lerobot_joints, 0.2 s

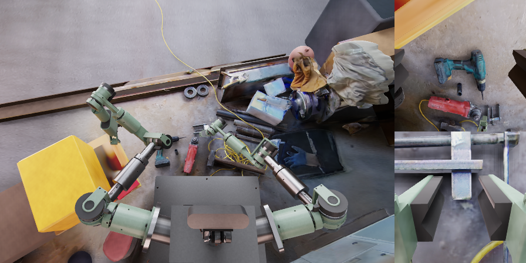R joints 153 -105 -128 -24 23 64 37, 555 -14 26, 31 4 -95, 15 -99 1, 29. L joints 10 108 -134 -102 81 141 -31, 405 465 409, 0 3 -100, 100 2 0, 75. Camera 2 56 1491, 36 0 -93, 1 -100 1
{"right_j1.pos": 153.4, "right_j2.pos": -105.3, "right_j3.pos": -127.6, "right_j4.pos": -24.2, "right_j5.pos": 23.3, "right_j6.pos": 63.5, "right_j7.pos": 37.0, "right_grip.pos": 38, "left_j1.pos": 10.0, "left_j2.pos": 108.1, "left_j3.pos": -134.4, "left_j4.pos": -102.0, "left_j5.pos": 81.4, "left_j6.pos": 141.5, "left_j7.pos": -30.7, "left_grip.pos": 100}

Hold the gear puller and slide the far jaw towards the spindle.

{"right_j1.pos": 153.4, "right_j2.pos": -105.3, "right_j3.pos": -127.6, "right_j4.pos": -24.2, "right_j5.pos": 23.3, "right_j6.pos": 63.5, "right_j7.pos": 36.9, "right_grip.pos": 36, "left_j1.pos": 10.0, "left_j2.pos": 108.1, "left_j3.pos": -134.4, "left_j4.pos": -102.0, "left_j5.pos": 81.4, "left_j6.pos": 141.5, "left_j7.pos": -30.7, "left_grip.pos": 99}
